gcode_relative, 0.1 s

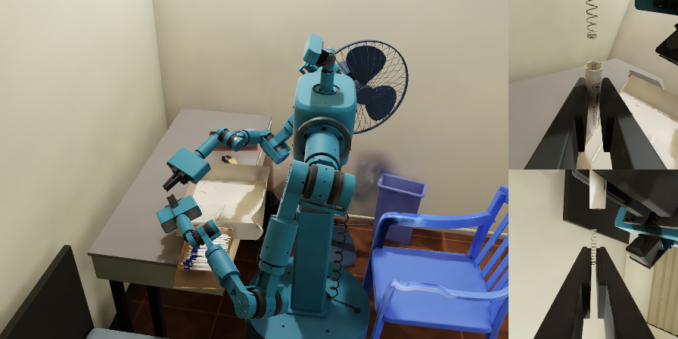R 537 123 242, 53 78 -33, -84 54 -8, 4. L 531 114 177, 49 -86 -14, -82 -51 27, 9. Camera 36 1492 1290, 11 -82 -56, -99 -13 0

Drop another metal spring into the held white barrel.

T1 G91 G1 X-0.9 Y0.3 Z-1.8 A0.0 B0.0 C0.0 S0.1
T2 G91 G1 X0.0 Y0.0 Z0.0 A0.0 B0.0 C0.0 S0.0
